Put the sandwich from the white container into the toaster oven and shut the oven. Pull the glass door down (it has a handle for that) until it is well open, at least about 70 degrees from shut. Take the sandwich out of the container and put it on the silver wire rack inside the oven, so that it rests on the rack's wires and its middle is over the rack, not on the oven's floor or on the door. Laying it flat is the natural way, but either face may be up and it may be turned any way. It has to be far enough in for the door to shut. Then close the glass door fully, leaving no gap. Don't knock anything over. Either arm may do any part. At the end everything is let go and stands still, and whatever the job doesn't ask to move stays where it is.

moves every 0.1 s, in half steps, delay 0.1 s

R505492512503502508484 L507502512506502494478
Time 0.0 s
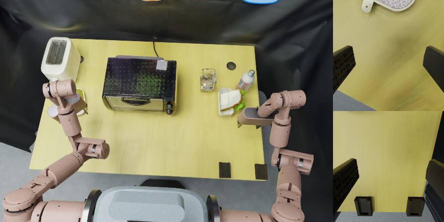C570 R601790330500600502600500493082e618757283 L394792345500600503580499560082e413760299

R514480527507504518484 L512504529511502489478
R522466553512508533493 L526510552522504476490
R527454574515510545500e550468501 L537512572532508464500
R527458594520514555500e548470499 L543510577541510453500
R523466607524516556500 L543508577546510447500
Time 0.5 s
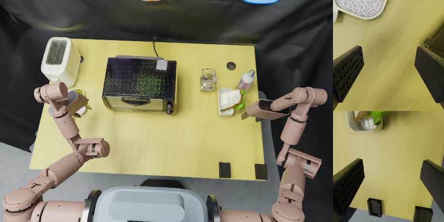C570 R604785341473596509596528490068e623754284 L401795356522596519580471553061e413762297

R515490603522516555500 L536500554548508445500e477540459
R507510598520516551500 L528490532548508443500e473544454
R505516572514514535500 L520472499542508443500
R503512548509510521500 L516454475538508441500
R504504524505504510500 L523438454528510446500
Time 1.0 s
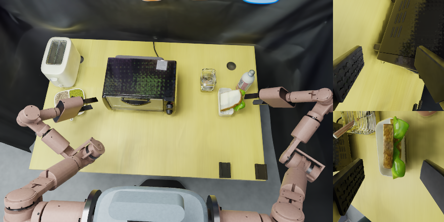C570 R606785363440575528575565487067e626752284 L412791364567558547555419522061e410769289

R503496510 L528428442521510448500
R504494504 L532428446511510457500
R504496504 L533432452504510466500
R504496504 L524450468502506478500
R506496504 L517466483501502486500
